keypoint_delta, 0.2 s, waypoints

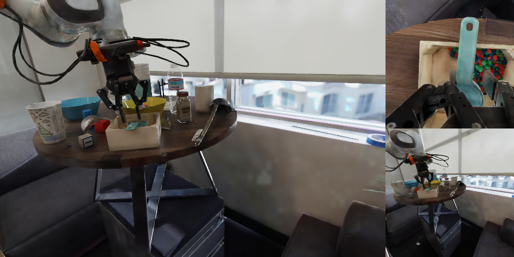R -177 163 535, 17 96 -20, -98 14 -16, 40. Camera 240, -2 36 93, 100 5 0

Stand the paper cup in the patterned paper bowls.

R464466477508511569434504532
